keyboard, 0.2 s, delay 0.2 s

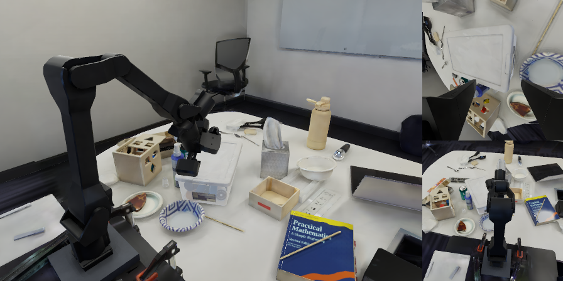R -55 414 733, 12 83 54, -20 55 -81, 66. Camera 646, -1 44 90, 100 3 0

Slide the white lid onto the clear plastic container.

> f1 w1 z3
